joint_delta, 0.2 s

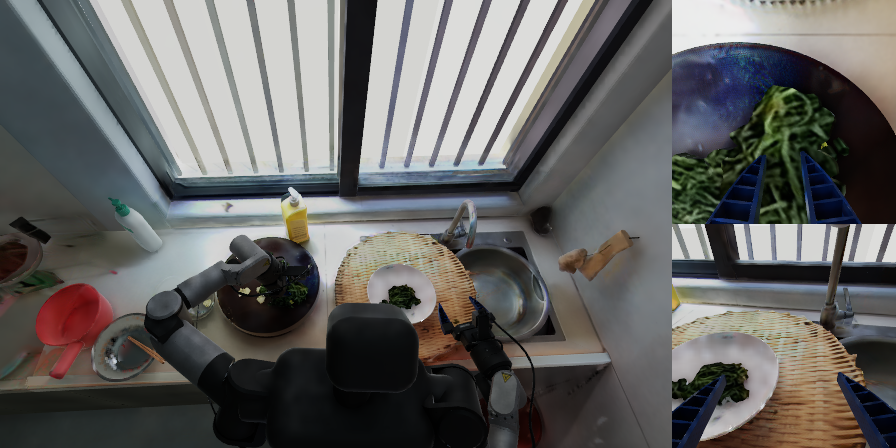R joints 38 -20 -30 -128 81 -40 26, 313 -355 149, 93 24 -28, 25 -97 -1, 102. L joints -60 72 -58 -101 -88 -69 -47, 381 203 82, 3 -28 -96, -99 -11 0, 30. Camera -99 30 1244, 55 1 -84, 2 -100 1

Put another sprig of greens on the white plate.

L470517525469526481448494
